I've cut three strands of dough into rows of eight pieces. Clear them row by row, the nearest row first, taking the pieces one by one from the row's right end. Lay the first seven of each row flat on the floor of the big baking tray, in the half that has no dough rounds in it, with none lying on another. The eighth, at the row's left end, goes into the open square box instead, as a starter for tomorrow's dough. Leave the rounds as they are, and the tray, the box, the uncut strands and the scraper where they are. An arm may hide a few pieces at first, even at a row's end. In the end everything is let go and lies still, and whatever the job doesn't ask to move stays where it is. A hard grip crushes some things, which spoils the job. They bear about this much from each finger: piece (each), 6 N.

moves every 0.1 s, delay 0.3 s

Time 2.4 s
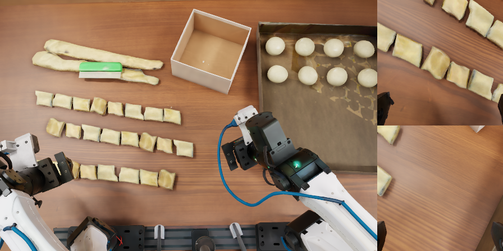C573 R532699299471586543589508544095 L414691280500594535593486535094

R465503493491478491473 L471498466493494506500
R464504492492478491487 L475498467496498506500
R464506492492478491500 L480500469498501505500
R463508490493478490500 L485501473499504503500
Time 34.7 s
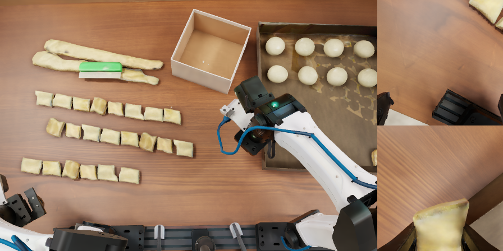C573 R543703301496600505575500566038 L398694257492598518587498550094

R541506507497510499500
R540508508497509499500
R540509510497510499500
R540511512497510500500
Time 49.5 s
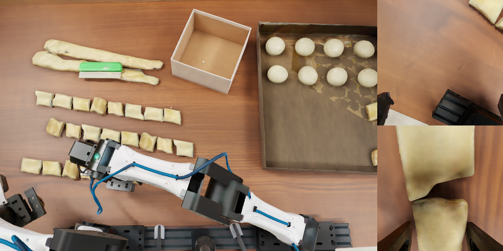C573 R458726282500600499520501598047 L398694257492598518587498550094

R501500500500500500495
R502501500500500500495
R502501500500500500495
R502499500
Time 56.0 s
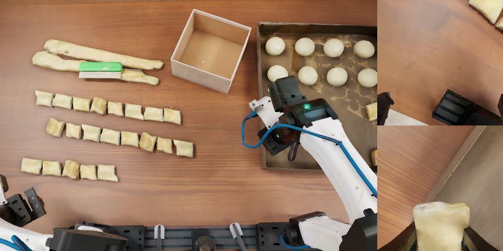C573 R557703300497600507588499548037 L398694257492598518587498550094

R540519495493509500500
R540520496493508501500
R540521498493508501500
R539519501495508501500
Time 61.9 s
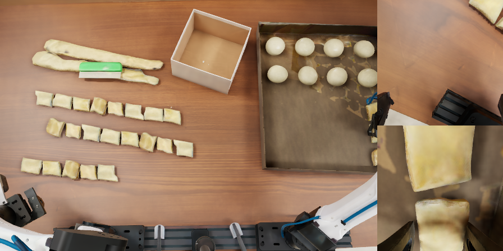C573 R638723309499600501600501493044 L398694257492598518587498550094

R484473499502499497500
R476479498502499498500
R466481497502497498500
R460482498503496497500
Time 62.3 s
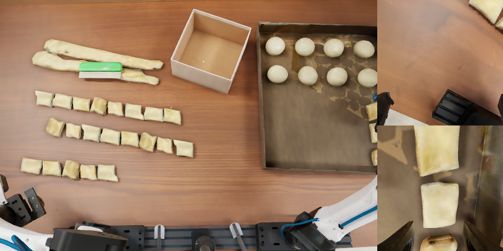C573 R638714308503600505600498493044 L398694257492598518587498550094

R457482499504495497500
R459483500504495497500
R459484500504494497500
R459485499505494497500
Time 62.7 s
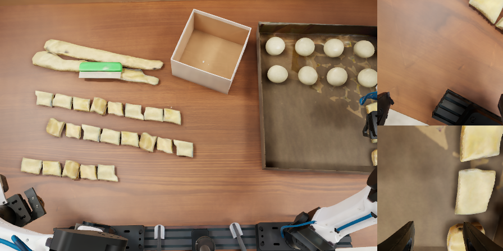C573 R626712305501600504600499497044 L398694257492598518587498550094

R458486499505493498500
R458486499505493498500
R458487500505493499500
R457487499505492499500
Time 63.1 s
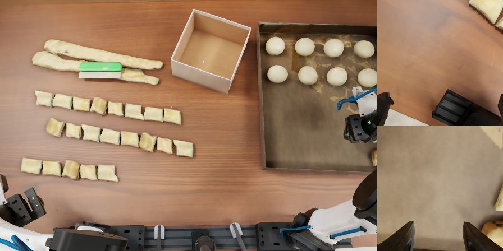C573 R612711304501600505600499506044 L398694257492598518587498550094

R458488499506492499500
R457488498505492499500
R457489498505492500500
R457489498505492500500
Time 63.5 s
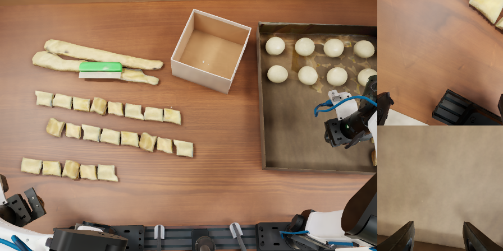C573 R598709302501600507598498517044 L398694257492598518587498550094

R456490496505491501500
R456490495504491501500
R460491495504492501500
R460492495504492501500
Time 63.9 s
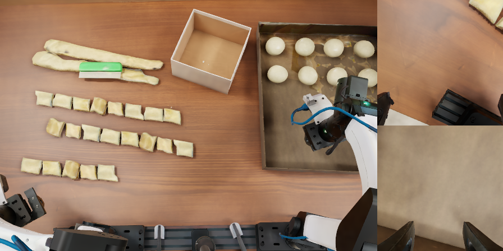C573 R584708302499600509595498530044 L398694257492598518587498550094

R459492494503492502500
R457492493503491502500
R457492493503491502500
R456492493503490502500
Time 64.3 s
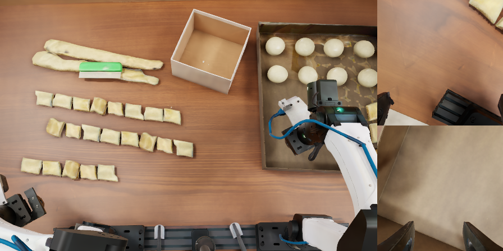C573 R570707301497599511591498542044 L398694257492598518587498550094

R457493493503491502500
R457493493503491502500
R456493494504491503500
R456493496504491503500
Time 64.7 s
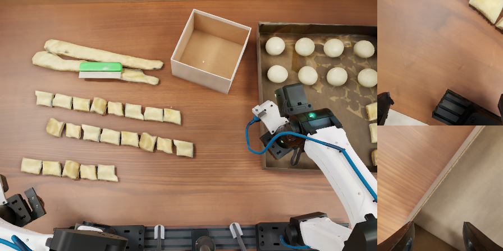C573 R555707299494599511583499556044 L398694257492598518587498550094

R456495498503490503500
R455496499503490503500
R453494502504490504500
R451492503505490505500
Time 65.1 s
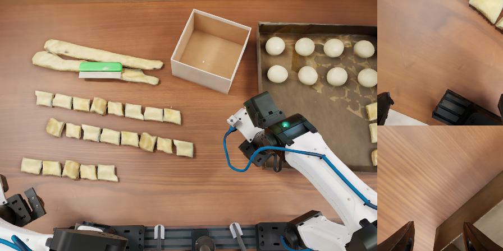C573 R542707295491599511574499567044 L398694257492598518587498550094

R450492503505490505500
R450492502504490505500
R449492501504490505500
R448492501504490505500
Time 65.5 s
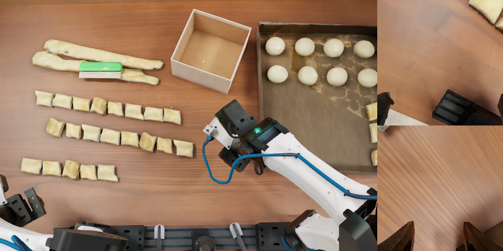C573 R528709293489599509564500577044 L398694257492598518587498550094

R448492501503490505500
R448492500503490505500
R447492500503490506500
R454491500503491506500
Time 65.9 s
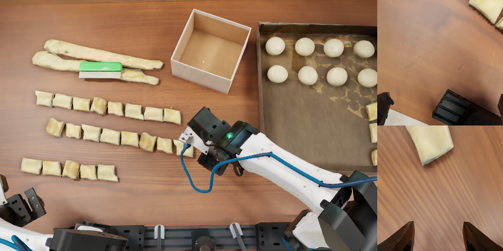C573 R514711292486599508553500585044 L398694257492598518587498550094

R454492499503491505500
R452492499503490505500
R447493498503489506520
R446493497502489506520
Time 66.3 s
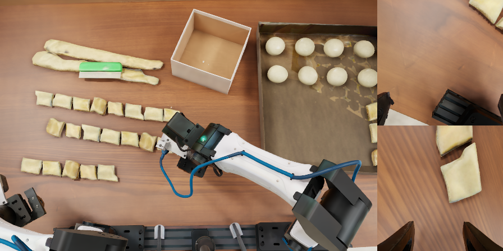C573 R501713291484598506543501590044 L398694257492598518587498550094

R446492496502489505509
R446492496502489505500
R448493494502489505500
R449494493501490504500
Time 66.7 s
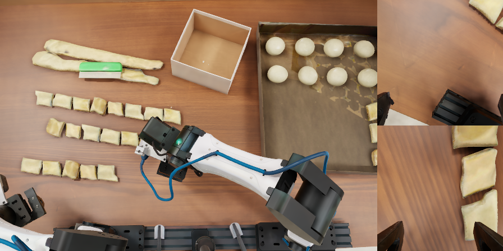C573 R487714290481598505533502594064 L398694257492598518587498550094

R450494492501490503500
R449494492501490504500
R449493492501491504500
R450493492501491504500
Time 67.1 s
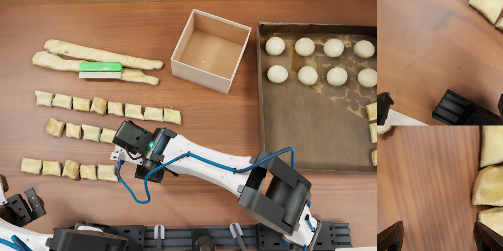C573 R471716289478597503523502597064 L398694257492598518587498550094

R464493494501494504500
R467493494501495503500
R469493494501496503500
R465493494501496504500
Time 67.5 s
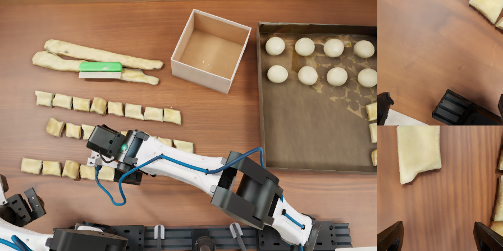C573 R457717288476597501515502599064 L398694257492598518587498550094

R471495492501497503500
R475495493501498502500
R479495494
R481495495
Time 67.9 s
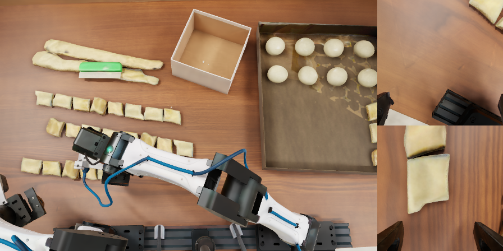C573 R448719287476597500511503599064 L398694257492598518587498550094

R483494496
R484494496
R484494496
R485495495
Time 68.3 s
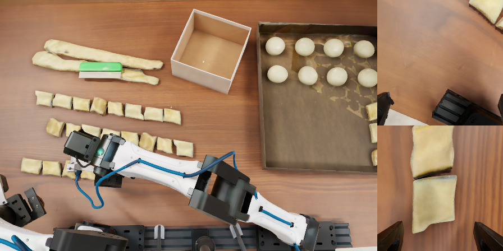C573 R445720286476597500510503600064 L398694257492598518587498550094

R487494495
R490493496
R491492497
R492491497
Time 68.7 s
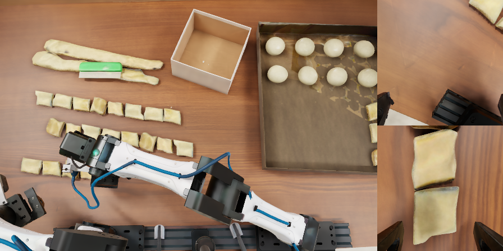C573 R442721286476597500509503600064 L398694257492598518587498550094

R493491497
R494493497
R497495499
R499497501
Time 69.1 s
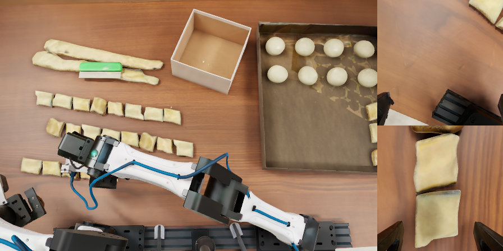C573 R441721285476597499509503600064 L398694257492598518587498550094

hold
hold
hold
hold
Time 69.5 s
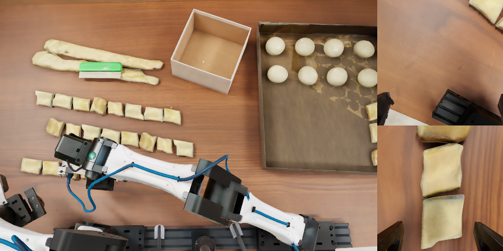C573 R440719284474597500510503600064 L398694257492598518587498550094

hold
R502511500500500499500
R504523499499500498500
R505528499
R509533498498501496500
R510529498498501495495
R508523498499501496495
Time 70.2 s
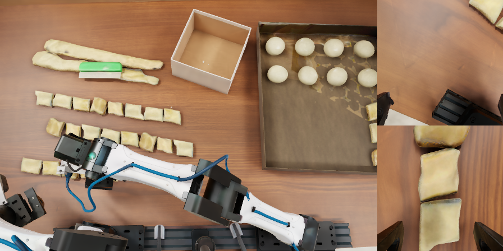C573 R439720285473596501510502600064 L398694257492598518587498550094

R503511500500500499495
R500503501500500501495
R501503500500500500495
R501503500500500500495
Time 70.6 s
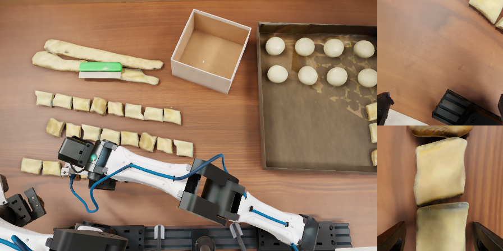C573 R439725285475597500510502599059 L398694257492598518587498550094

R501503500500500500495
R501503500500500500495
R501503500500500500495
R502503500500500500495
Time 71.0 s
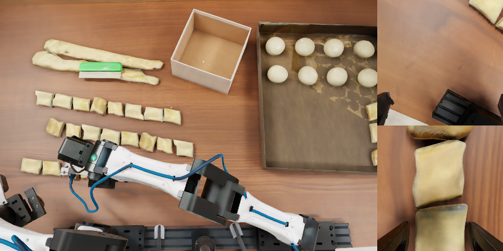C573 R439725285474597501510502599052 L398694257492598518587498550094

R502503500500500500495
R503503499499500499495
R503502499499500499495
R502500500500500500495
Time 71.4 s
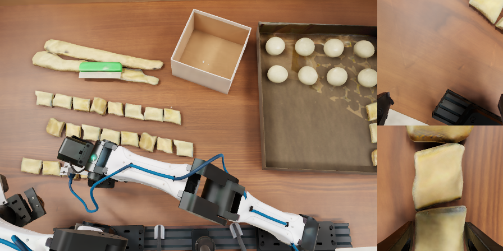C573 R439725285474596501510502599045 L398694257492598518587498550094

R502501500
R502501500
R502501500
R502501500
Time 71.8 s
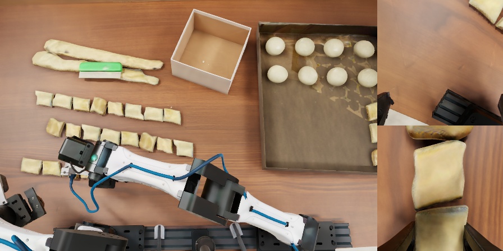C573 R439726285474597501510502599040 L398694257492598518587498550094

R503493500
R503486500
R502472500501500502500
R501457501502500505500
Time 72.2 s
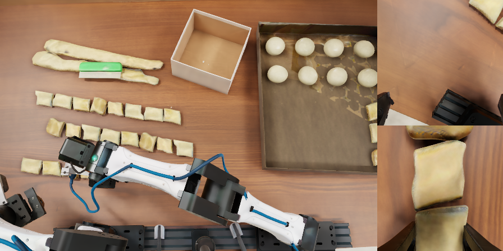C573 R439726285474596501510502599039 L398694257492598518587498550094

R497458502502500506500
R494461503502500507500
R493471503502500506500
R494477503501500505500
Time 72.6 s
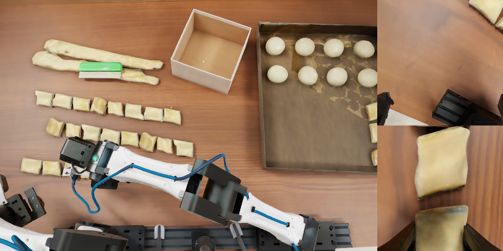C573 R441724284476597500510502599039 L398694257492598518587498550094

R495478503501500504500
R495478503502500504500
R493479502502500505500
R492480503502500505500
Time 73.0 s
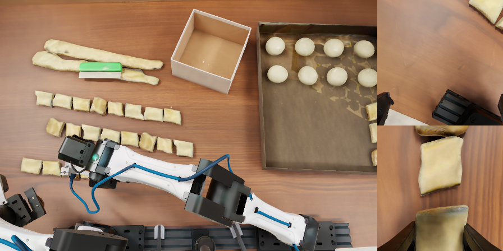C573 R441721284474597501510502599039 L398694257492598518587498550094

R494486503501500504500
R496494502
R498499500
R498501500
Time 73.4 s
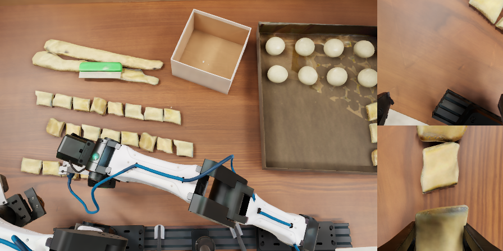C573 R440717284472596502510501599039 L398694257492598518587498550094

hold
hold
hold
hold
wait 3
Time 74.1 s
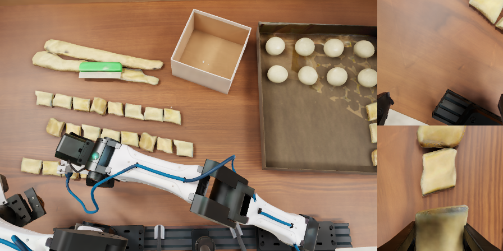C573 R440715285470596502510501599039 L398694257492598518587498550094

hold
R503501500
R507501500
R514500499
R523500498
R531499499499501497500
R536498502499503498500
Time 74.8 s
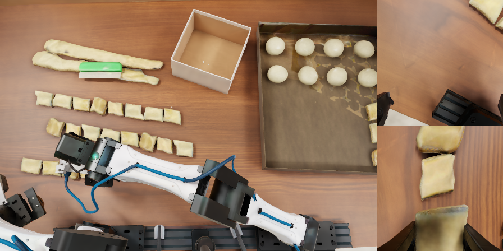C573 R439715285469595503510500599039 L398694257492598518587498550094

R542499502499504498500
R547500502499506497500
R551501501498507497500
R552502502498509497500
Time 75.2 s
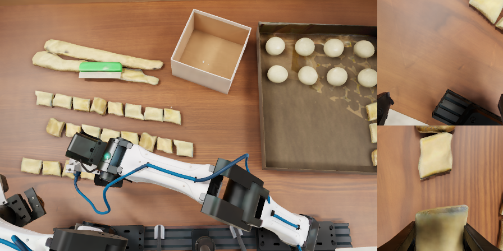C573 R446713285468595504512500599039 L398694257492598518587498550094

R553503502498510497500
R552503501498511496500
R553504501499512496500
R552504502499513496500
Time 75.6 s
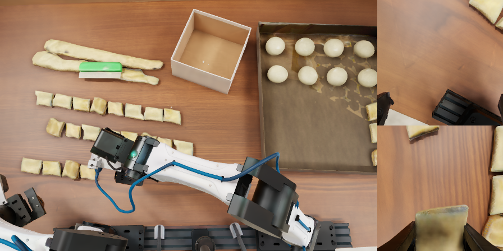C573 R460711286468595506519501598039 L398694257492598518587498550094

R553505502499513496500
R553505503499514496500
R554506502499514496500
R554506502499515496500
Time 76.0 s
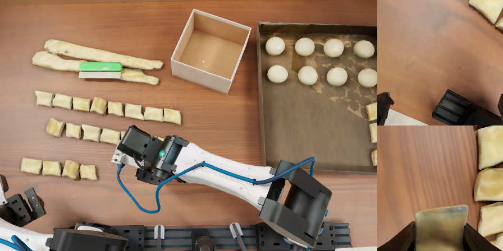C573 R475709287469595508529502596039 L398694257492598518587498550094

R554507501499515496500
R553507501498515496500
R553507501498516496500
R554508500498516496500
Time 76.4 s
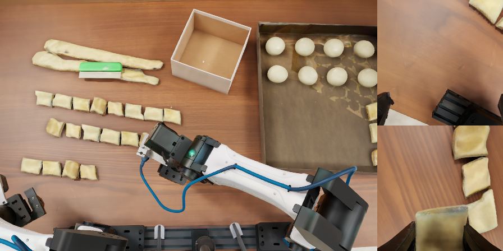C573 R489707288470595512542502591039 L398694257492598518587498550094

R556509499498516495500
R556509498497516494500
R553510497496515494500
R552511496496515494500
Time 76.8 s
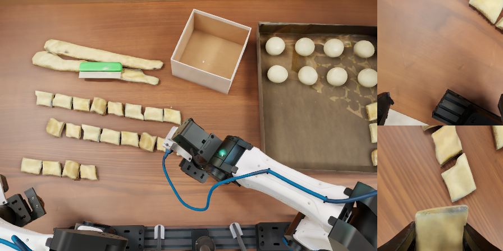C573 R503705290470594517555502583039 L398694257492598518587498550094

R553511495496515494500
R554511494496515495500
R554511495496515495500
R554512494495515495500
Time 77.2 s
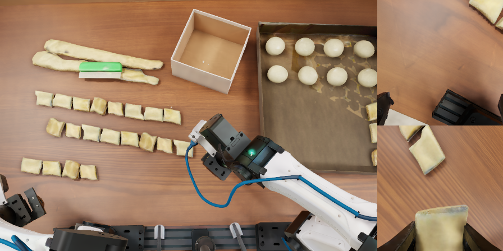C573 R519703291474594521570503572039 L398694257492598518587498550094

R552512493495514495500
R552513492495513495500
R551513491495512496500
R549514490494511496500
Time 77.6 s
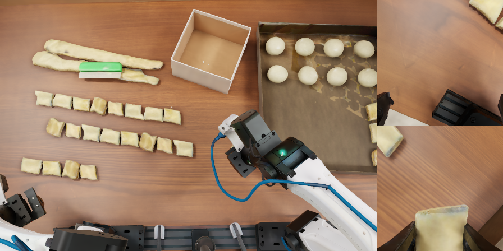C573 R535702293479594526582502557039 L398694257492598518587498550094

R547514489493510497500
R545514489492509498500
R539514488492508499500
R537514488493507499500
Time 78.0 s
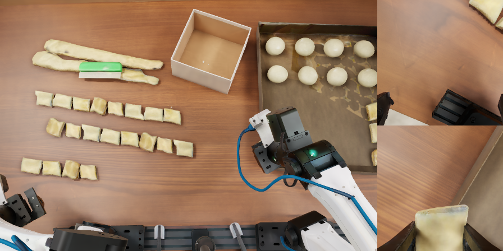C573 R550701294485594530591500543039 L398694257492598518587498550094

R538513488493507500500
R539513488493507500500
R538513488493506501500
R537512490493506502500
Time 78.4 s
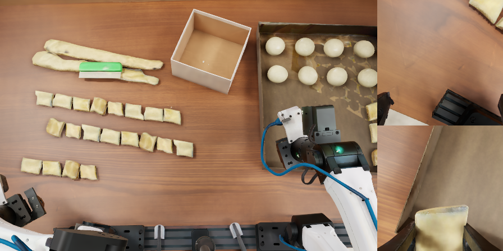C573 R565700295491595531596500528039 L398694257492598518587498550094

R537512492493506502500
R536508496495505502500
R536506499496505502500
R537505500497504502500
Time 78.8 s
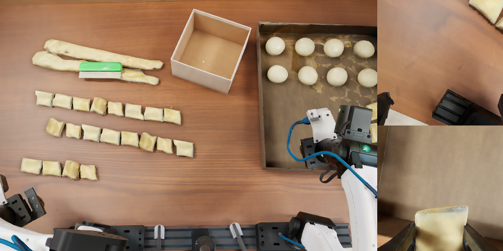C573 R580702293496595530599499514039 L398694257492598518587498550094

R538505501498504503500
R538505502498504503500
R537505502498504503500
R537507505499503503500
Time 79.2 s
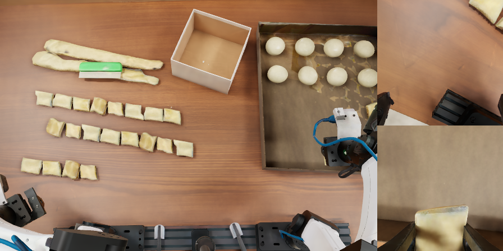C573 R594702292500596527600500502039 L398694257492598518587498550094

R538508507499502502500
R529509506
R523520503498499503500
R521531500498499504500
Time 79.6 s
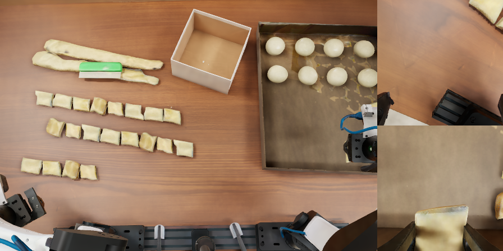C573 R609702294502596527600500494039 L398694257492598518587498550094

R513528497497499505500
R505534492496498507500
R501538491497498507500
R497537490496498507500
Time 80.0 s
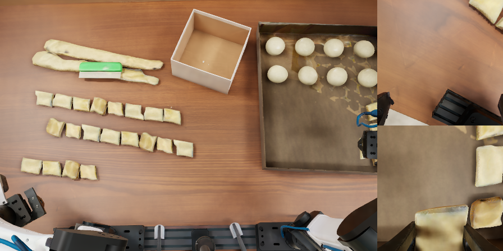C573 R619706296503596527600499491039 L398694257492598518587498550094

R489537485495498508500
R488536486495498508500
R488536487496499507500
R485536487496499508500
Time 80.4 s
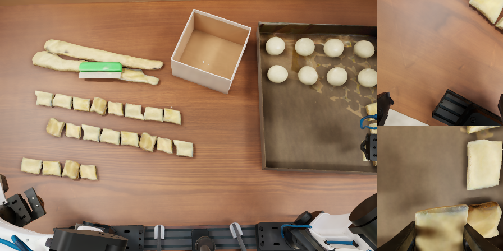C573 R624713296503596527600499492039 L398694257492598518587498550094

R483533487496499508500
R484531488496499508500
R484528488496499507500
R483526488496499507500
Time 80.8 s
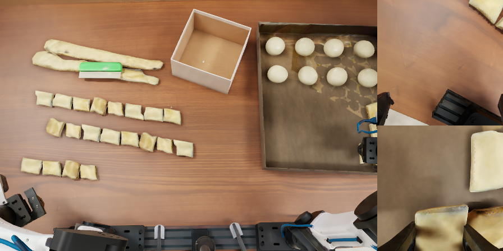C573 R625719295503596527600499492039 L398694257492598518587498550094

R488517492497499506500
R493510496498499504500
R493509496498499504500
R493510496498499504500
